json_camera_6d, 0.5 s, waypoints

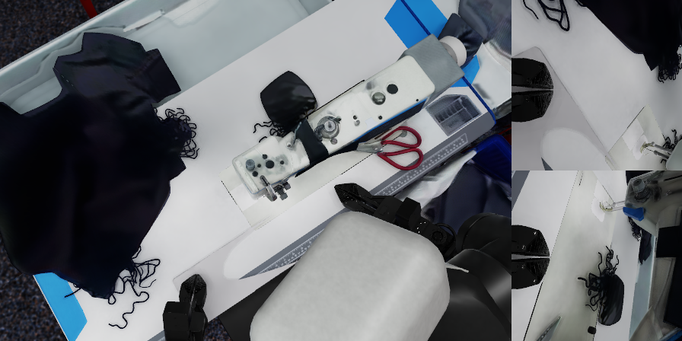R 206 45 977, -71 -44 56, 60 -79 14, 0. L -141 258 937, 4 -53 85, 100 6 -1, 0. Camera 991, 0 -18 -98
{"right": {"position": [0.206, 0.045, 0.977], "rotation": [-0.377, -0.437, -0.817, 0.600, -0.787, 0.145], "gripper": 0.000}, "left": {"position": [-0.141, 0.258, 0.937], "rotation": [0.042, -0.846, -0.531, 0.998, 0.058, -0.013], "gripper": 0.000}}

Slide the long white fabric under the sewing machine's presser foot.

{"right": {"position": [0.205, 0.048, 0.987], "rotation": [-0.374, -0.439, -0.817, 0.600, -0.787, 0.148], "gripper": 0.000}, "left": {"position": [-0.142, 0.258, 0.948], "rotation": [0.044, -0.845, -0.533, 0.998, 0.060, -0.011], "gripper": 0.000}}
